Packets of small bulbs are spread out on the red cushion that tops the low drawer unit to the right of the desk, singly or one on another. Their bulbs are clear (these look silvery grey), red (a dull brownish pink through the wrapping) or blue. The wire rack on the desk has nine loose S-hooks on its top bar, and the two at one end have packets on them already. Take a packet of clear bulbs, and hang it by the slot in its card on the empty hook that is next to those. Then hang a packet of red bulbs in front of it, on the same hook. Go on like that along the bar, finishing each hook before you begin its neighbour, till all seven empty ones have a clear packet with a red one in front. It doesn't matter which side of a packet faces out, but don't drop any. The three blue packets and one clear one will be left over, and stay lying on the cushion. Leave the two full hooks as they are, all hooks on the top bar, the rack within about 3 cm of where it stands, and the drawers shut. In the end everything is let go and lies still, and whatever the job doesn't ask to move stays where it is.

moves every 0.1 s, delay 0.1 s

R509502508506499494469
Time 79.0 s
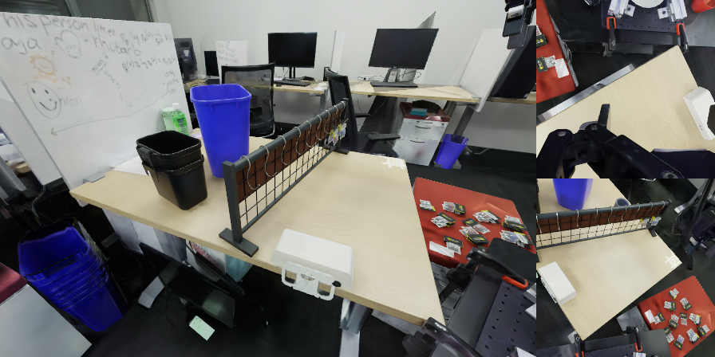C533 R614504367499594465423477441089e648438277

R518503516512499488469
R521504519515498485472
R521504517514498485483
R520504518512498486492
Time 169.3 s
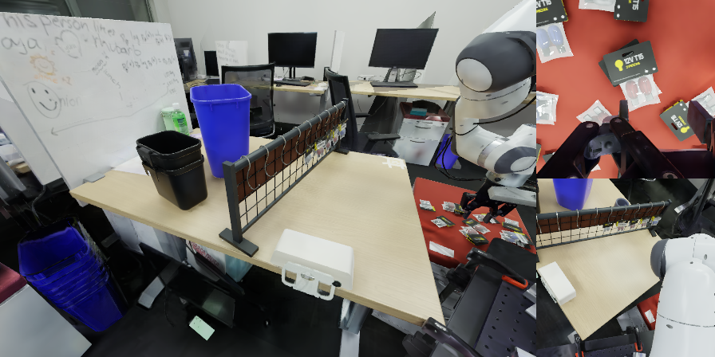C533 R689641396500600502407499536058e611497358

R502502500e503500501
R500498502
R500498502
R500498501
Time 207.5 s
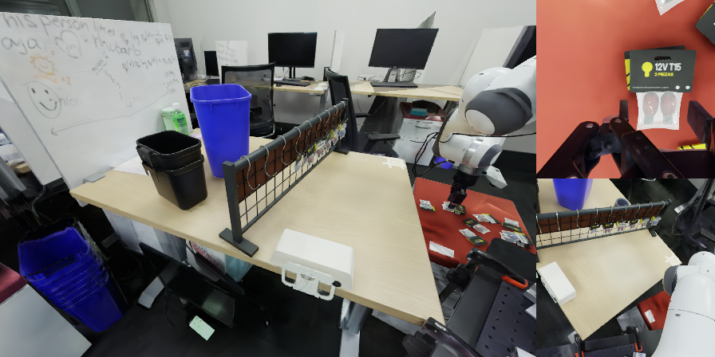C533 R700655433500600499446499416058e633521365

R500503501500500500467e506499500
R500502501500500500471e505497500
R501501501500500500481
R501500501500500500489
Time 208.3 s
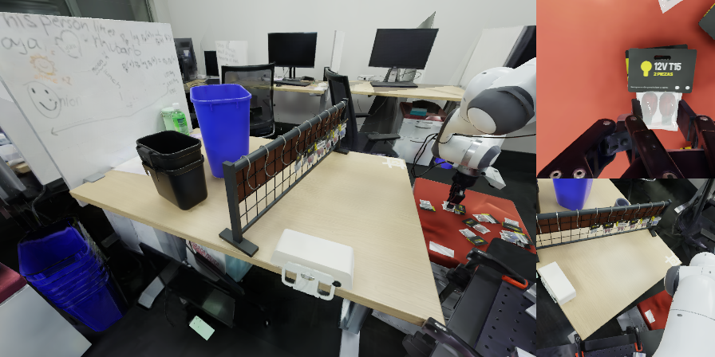C533 R700656434500600500446500416037e634521365

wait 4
R498491500
R497482499
R489469498501504500490
R483462496501509500490
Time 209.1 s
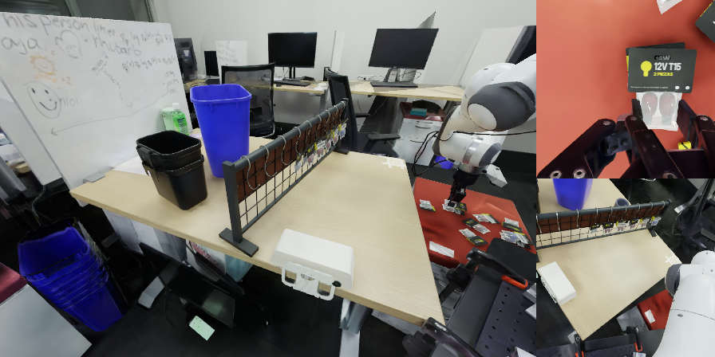C533 R699652434500600500445500416037e632517365

R473458493501514499490
R468457492501517499490
R463458491501518499490
R463460491501518499490
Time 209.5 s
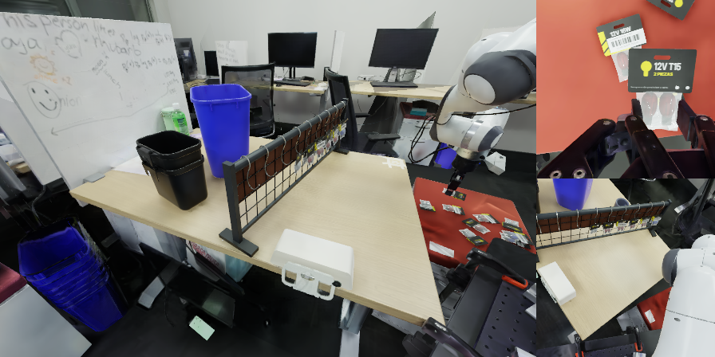C533 R688635433501600502429502430037e620503361

R462462490502518499490
R460463490502518499490
R459463490502518499490
R459464491502518500490
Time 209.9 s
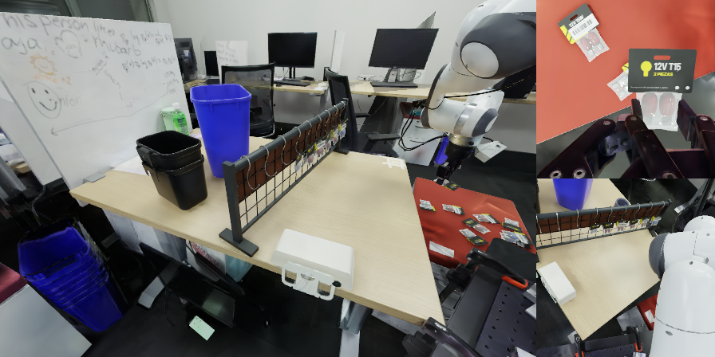C533 R672620430503600504413505452037e606490353

R459465490501518500490
R459466489501518500490
R458466490502518499490
R457467489502518500490
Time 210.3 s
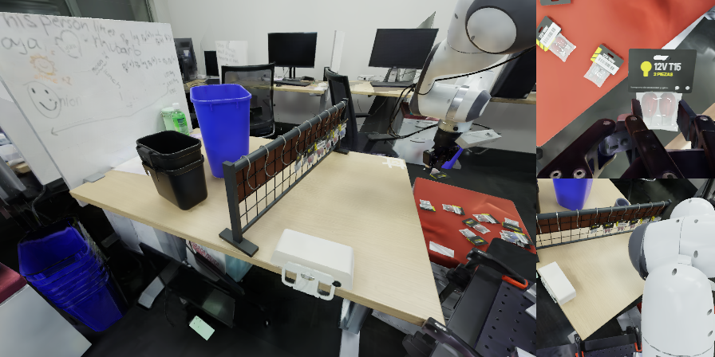C533 R655606428505600506403506477037e595480341

R465473490502515500490
R473478492501512500490
R489489495500506500490
R496496497
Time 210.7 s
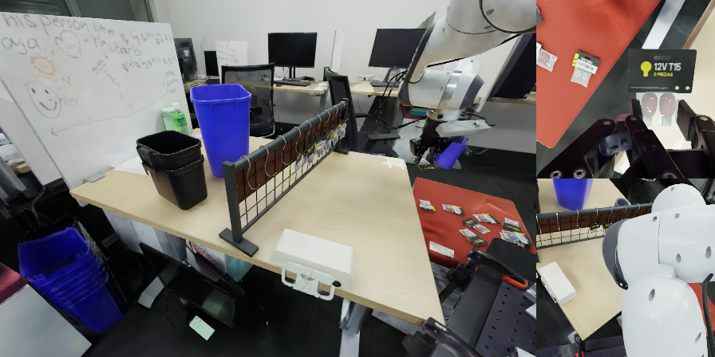C533 R642597426506600507400507496037e587474331

R502500499
hold
hold
hold
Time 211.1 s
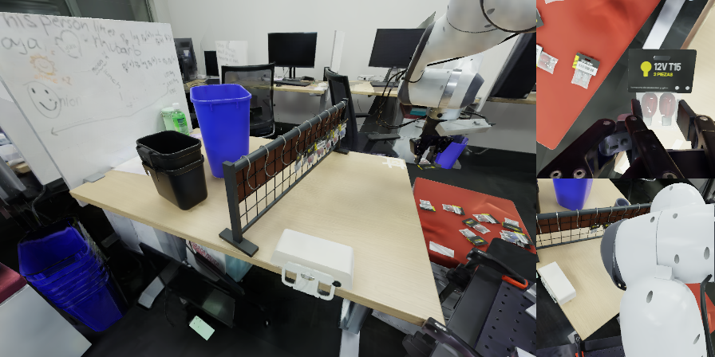C533 R641596425507600507400507497037e586474330

hold
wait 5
R497500500501501501490e500499499
R487501501502505504490e500496497
R474502503504510507490e501493494
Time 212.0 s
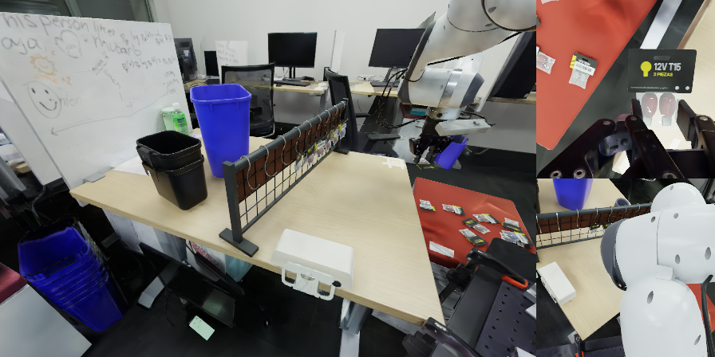C533 R640596425505600507400505499037e587473329

R460502504506515510490e502490491
R451501503507520513490e503487489
R442500501507524517490e504484487
R437497500505527520490e506483486
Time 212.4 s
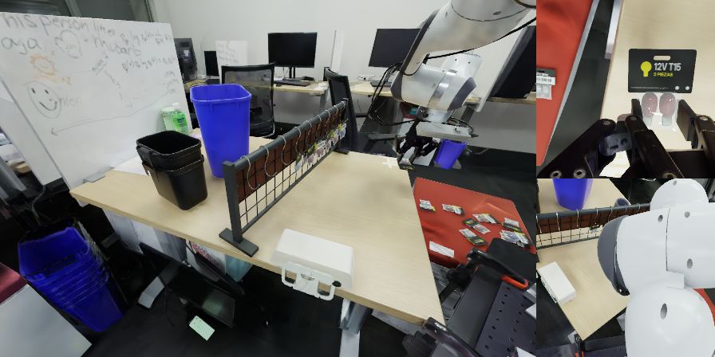C533 R622596427490598516404487523037e588469326

R434494497503530522490e507482485
R432490492501532523490e509481483
R431487486499534524490e510480481
R432485481495535525490e512480480
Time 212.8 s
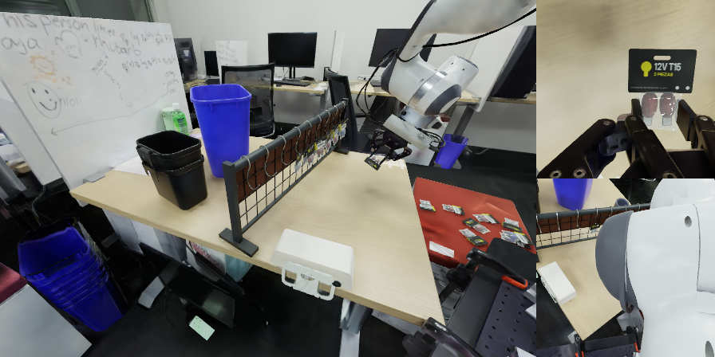C533 R598593426471592528428460557037e590463320

R435484477492535526490e513481481
R441483473489534526490e514482482
R446482468487532525490e516482482
R451482465486530523490e516484482
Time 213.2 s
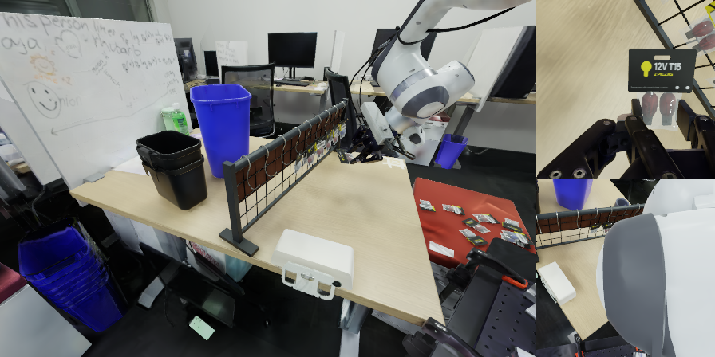C533 R570587417454581538485451586037e595455312

R456483464485528521490e516485484
R462486463484525519490e515488486
R469487465484522516490e514489488
R476488469486519514490e513491489
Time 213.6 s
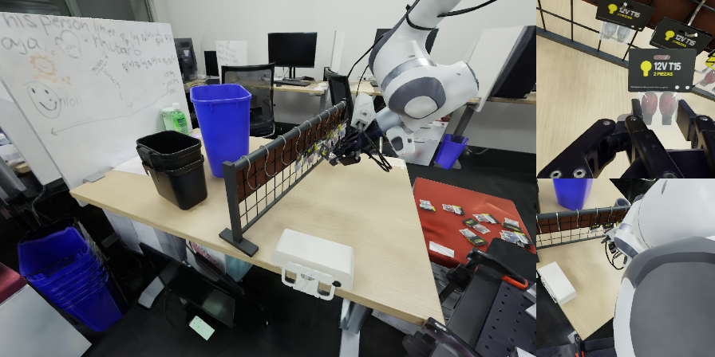C533 R549579400445572542539478589037e602448304

R481491473488515511490e511493491
R487494479491510508490e508495494
R493497489495506504490e504497497
R497498496498502501490e502499499
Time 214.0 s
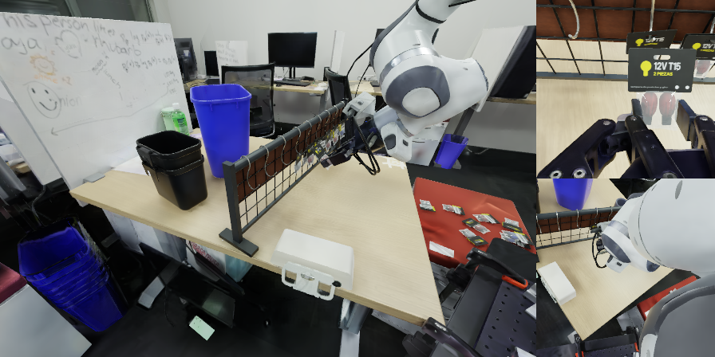C533 R541575390442570542558499582037e606445301

hold
hold
hold
hold
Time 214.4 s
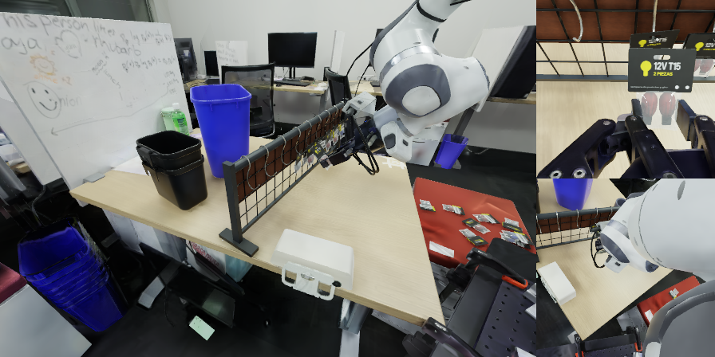C533 R541575390442570542559500581037e607445301

hold
R493498506
R486497510
R486500510
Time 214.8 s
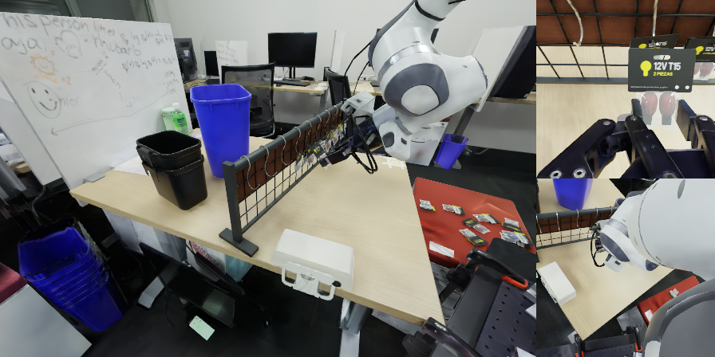C533 R539574391442570541558500581037e606445301

R492505506
R497507503
R497506504
R497507503
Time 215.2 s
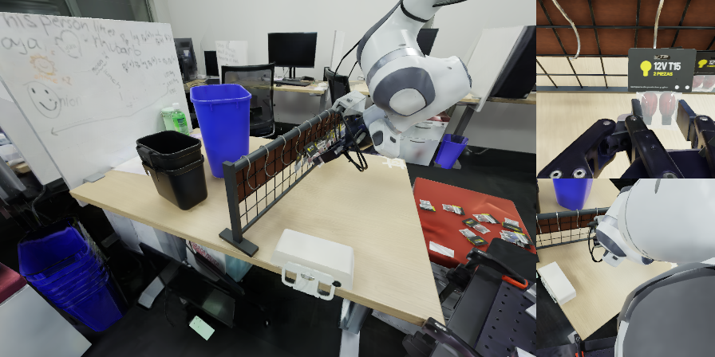C533 R536575393443571541559500581037e603447302

R496508503
R496507503
R496507503
R496508504502500502490
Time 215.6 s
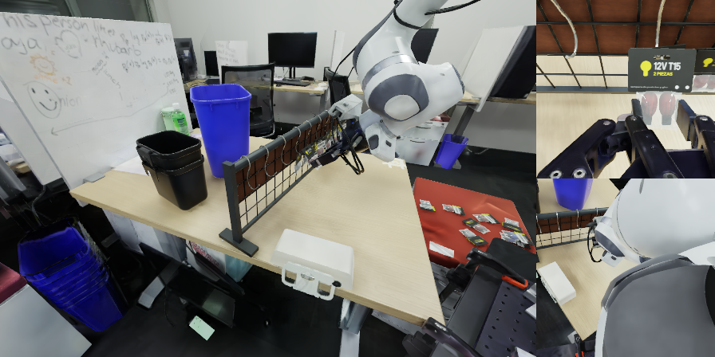C533 R535578394443571541558500581037e599449303

R495508505503500504490
R496509505505501506490
R496507504505501506490
R496506502505500506490
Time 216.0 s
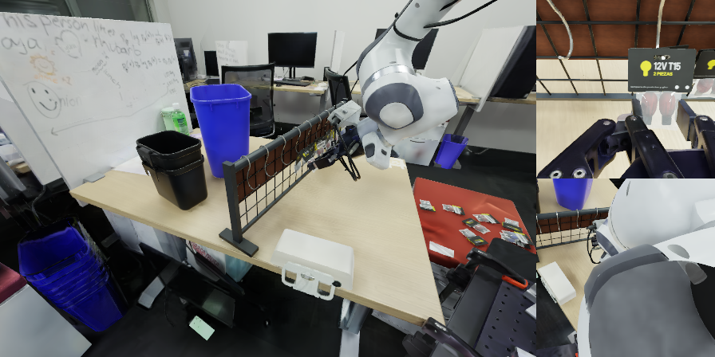C533 R533581396439565544559500581037e596451304

R498503502503500503490
R498503503503500504490
R496503503504500505490
R497505503505500506490
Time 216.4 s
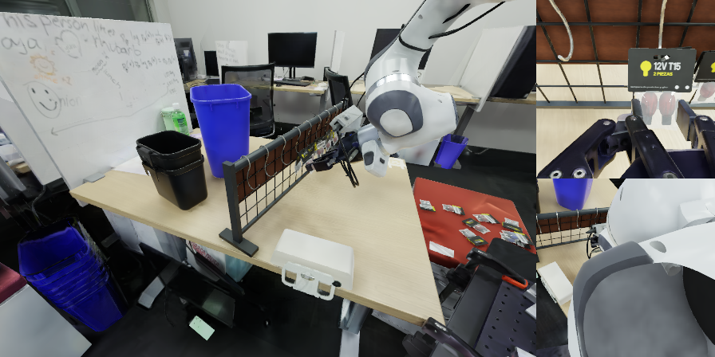C533 R531582397435559547559500581037e595452304

R500505502503500503490
hold
hold
hold
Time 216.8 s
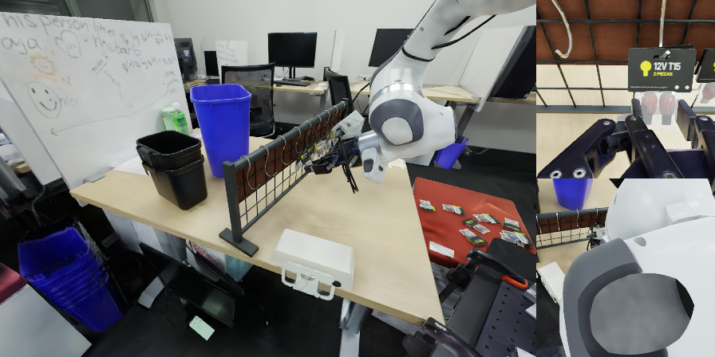C533 R531584397432555549559500581037e593453305

hold
R500499500500500500515
R500499500500500500515
R500500500500500500515
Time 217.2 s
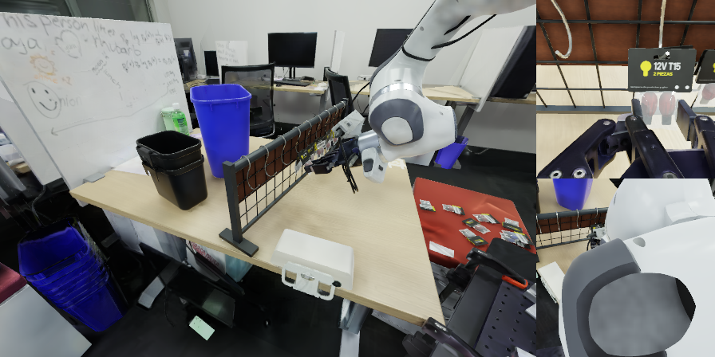C533 R531583397432555549559500581037e593453305

R500500500500500500506
hold
hold
hold
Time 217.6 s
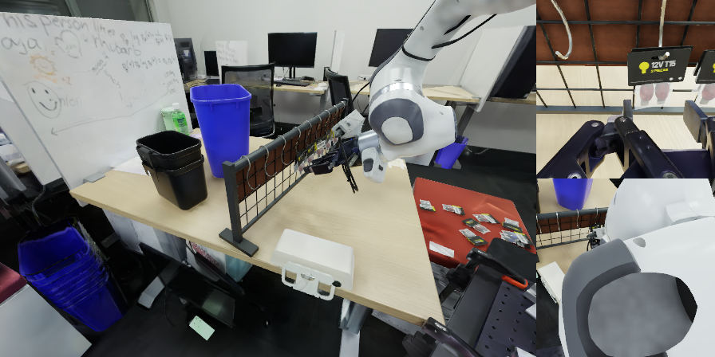C533 R531583397432555549559500581052e593453305

hold
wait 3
R508493496500500500506
R515487492500500500506
R527475490501498501505
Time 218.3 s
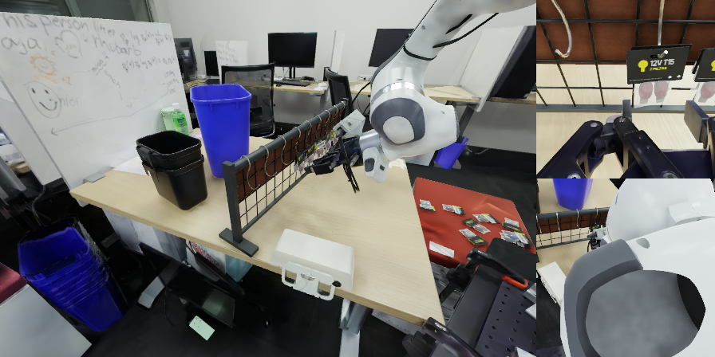C533 R532583397433555549559500581053e593453305

R534470492502497501500
R543466498502496501500
R546464501502495502500
R547464506501495502500
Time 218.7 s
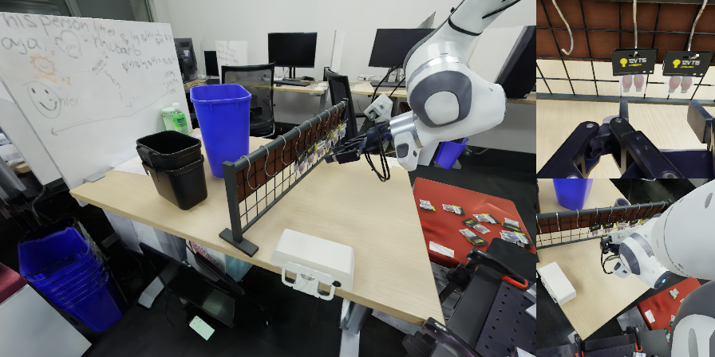C533 R547570394430553547555499583058e613443302

R546465509501495502500
R537472510501495501500
R529478509501496501500
R514491503
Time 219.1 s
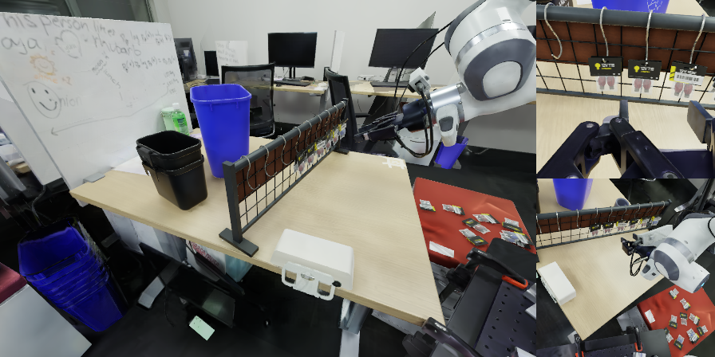C533 R565557398426551544550498587058e635439298

R503497500
R498501498
hold
hold
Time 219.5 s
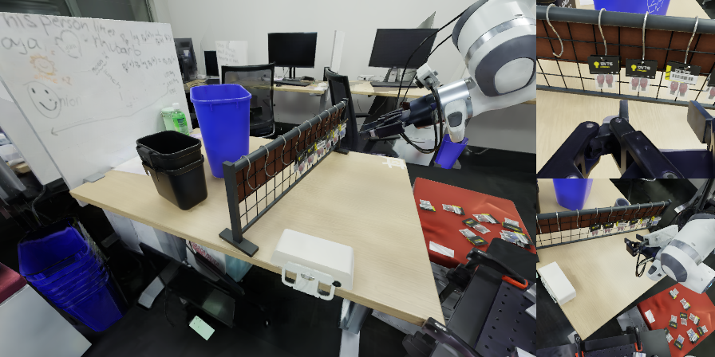C533 R567556398425551543549499587058e638439297

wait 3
R504503503501500499500e497500501
R515510510501501495500e489501505
R531522519501502491500e479502510
R546533526501501487500e470505518
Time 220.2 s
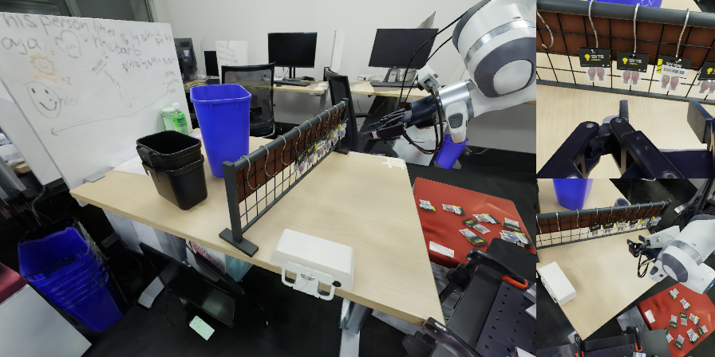C533 R572559401428554544550495587058e635439299

R561544528500501484500e465509527
R576552526498501481500e464514535
R587559520496500479500e465521542
R597566510492499479500e471528551
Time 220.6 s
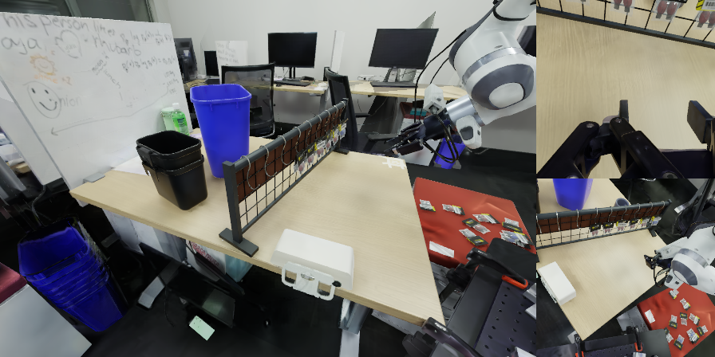C533 R600578411446571545549483586058e623444311

R605571497489499481500e480535558
R607572482486499482500e490541560
R605572467483499484500e500546559
R599569454481498487500e510550556
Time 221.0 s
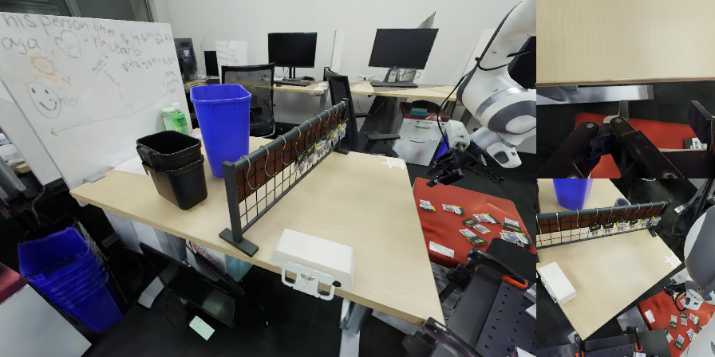C533 R645608405469590530544486589058e616459333

R589563444481498491500e518551550
R577555438482499494500e524549541
R562546438483500496500e525544532
R547536445486499498500e523537523
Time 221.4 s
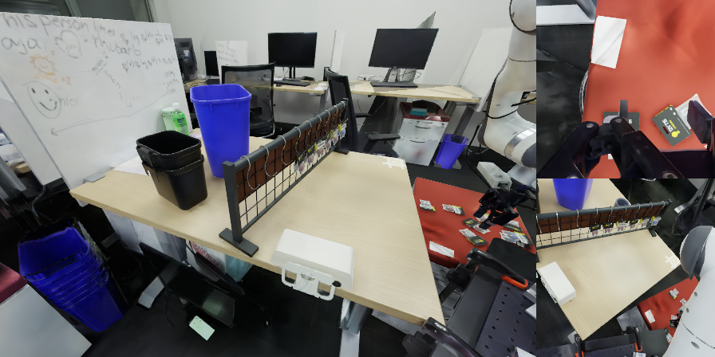C533 R680634379480598503542506591058e623479353

R532525459489499499500e518528515
R518513477494500500500e511515508
R506503494e504504502
R500498502
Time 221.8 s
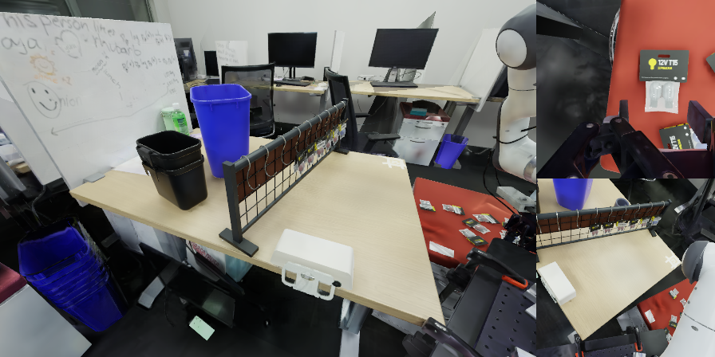C533 R692644363481598490542517589058e630490359

R499497502
R500497501
R501497501
R501497501
R500498500
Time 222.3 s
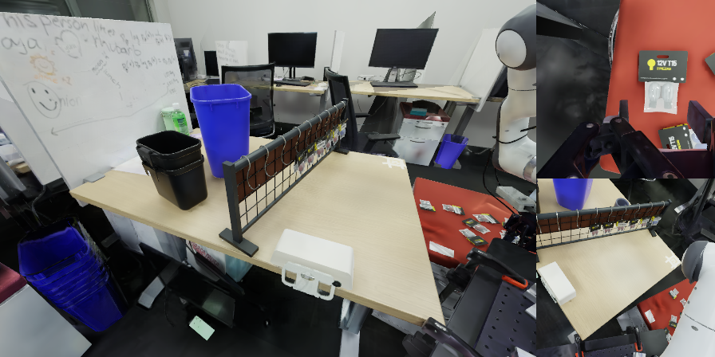C533 R692644364481598490542517589058e630490359

hold
hold
hold
hold
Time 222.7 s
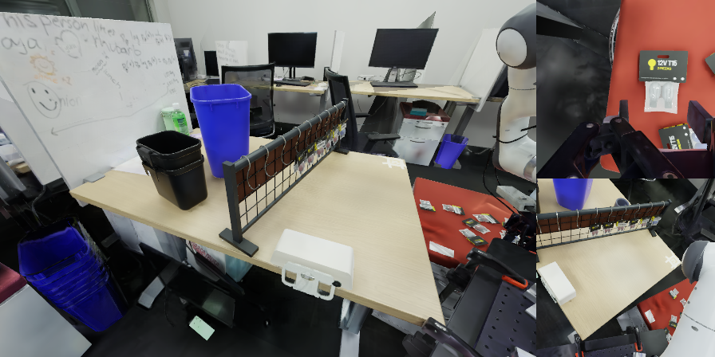C533 R692644364481598490542517589058e630490359

hold
R500505500501500501500
R500510501
R501520501502500502500
R502525501502500501500
R501520500
R501515501
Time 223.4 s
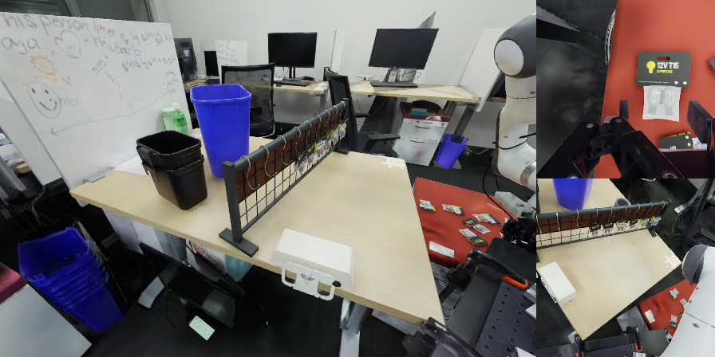C533 R692649364479597491542517589058e632494361

R499512502
R500514501
R501511499
R502508501
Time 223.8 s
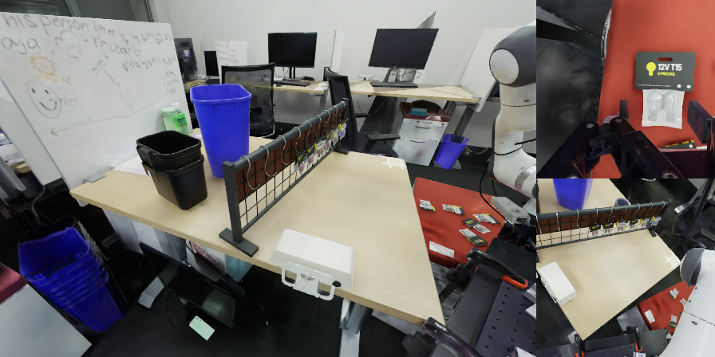C533 R692655364480598492542516589058e633498362

R501507501
R501510501
R500509500
R500507501
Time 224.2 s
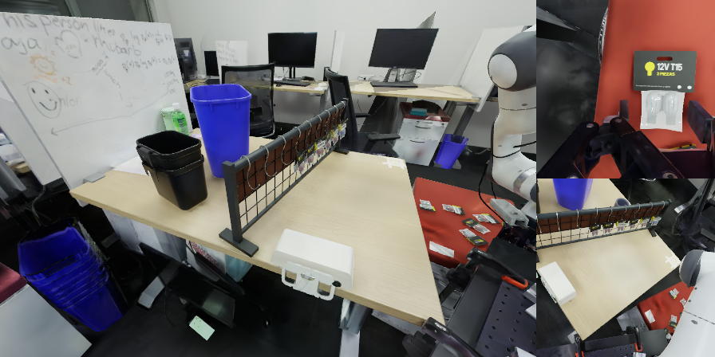C533 R692657364480598492542516589058e634500363

R500506500
R501505500501500500468
R501504500501499500467
R501503501501500500471
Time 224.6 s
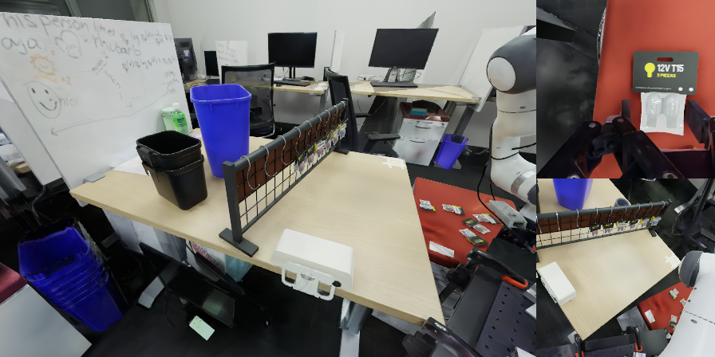C533 R692658364480598492542516590050e634502363

R500502501501500500481
R500502500500500500490
R500502500500500500490
R500502500500500500490
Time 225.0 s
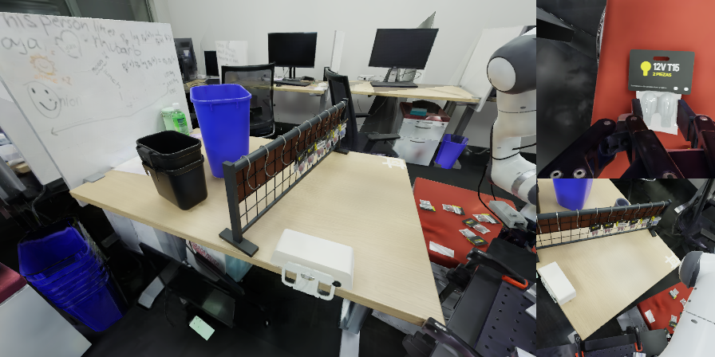C533 R692658364480598492541516590037e635502363

R500502500
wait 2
R500493500
R500484501
R498468502502501499490
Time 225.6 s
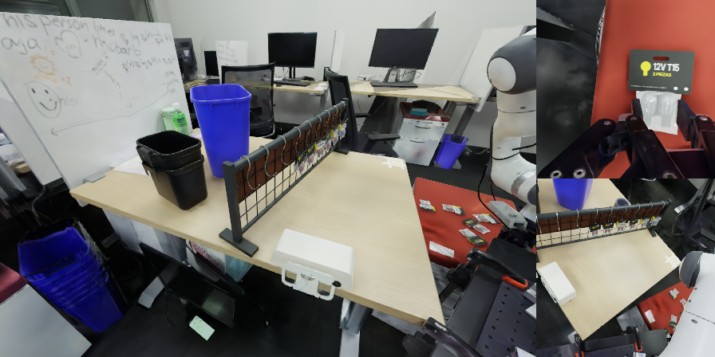C533 R692658364480598493541515590037e634500362

R495459502504502498490
R490452503506502495490
R487450504508503493490
R481449507508503493490
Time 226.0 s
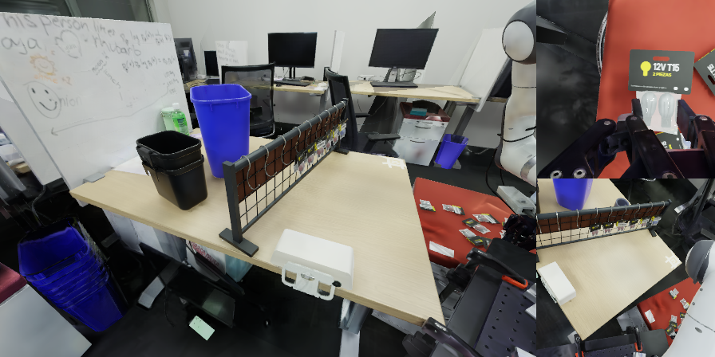C533 R691642366485599500545507589036e630486357

R479450508509503494490
R478452511509503494490
R477454511509503494490
R473456513508503494490
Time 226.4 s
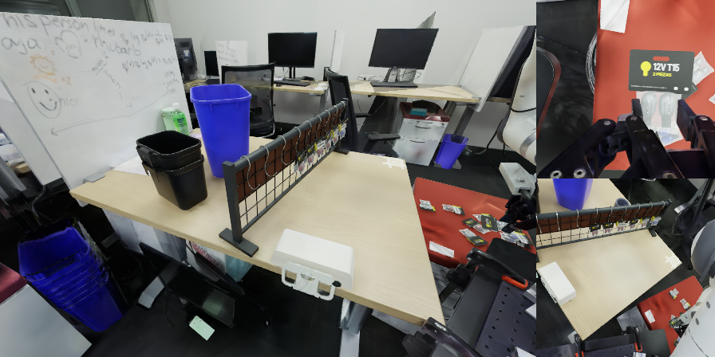C533 R683622372495599513549491587037e623466344

R472458514508504495490
R475466512507503496490
R480473508506502497490
R491487502503501498490
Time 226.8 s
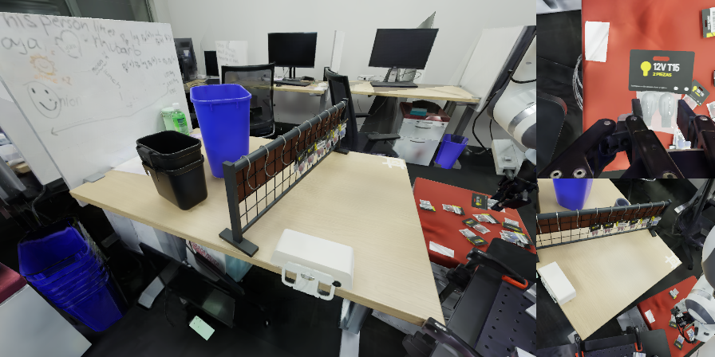C533 R673608378502597523551479584037e620453329

R497496499
R500502497
hold
hold
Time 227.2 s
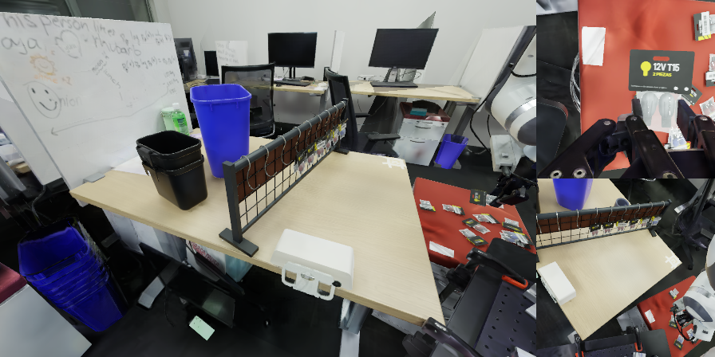C533 R671605379505597525551476582037e620451325

hold
R484498510501500502490e497499497
R437493533506498507490e490496489
R370483555511497514490e482492477
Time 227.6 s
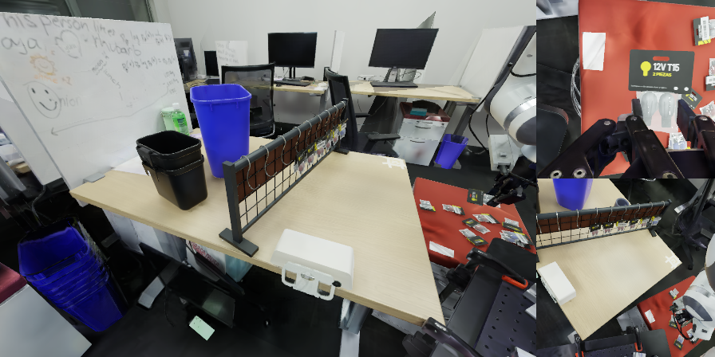C533 R666604382501596527551476582037e619451324

R402486535507498509490e486494482
R378479522505498512490e485494478
R329465508506497524490e489491470
R356465505506497518490e492491472
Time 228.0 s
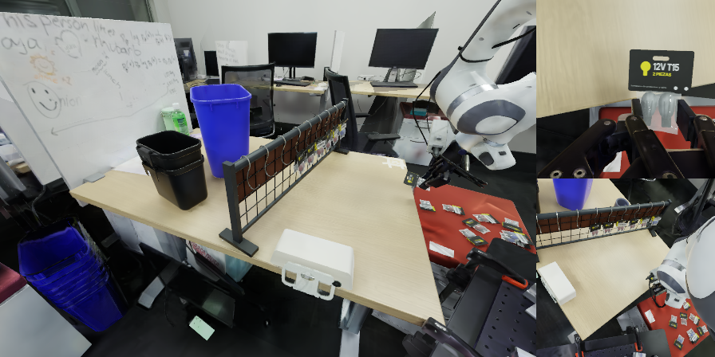C533 R614597398479590538553478582036e613448316

R361465466500497514490e489493470
R358461450496496524490e497493474
R385459460499496518490e501493476
R420469446496497508490e500495478
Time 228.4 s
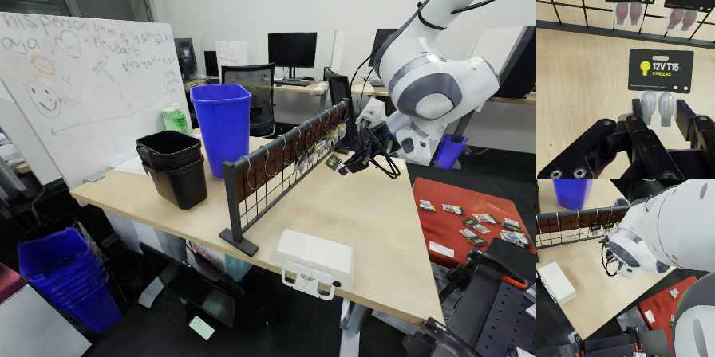C533 R549579386451579537552492585036e610445304

R451483470496499510490e501498491
R463484478498498507490e502498493
R495495492
R504500505
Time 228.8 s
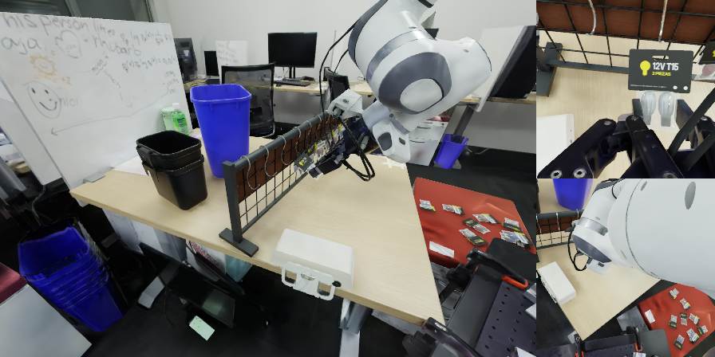C533 R530572373444576533550500587036e610443298

R503500503
R499500497
hold
hold
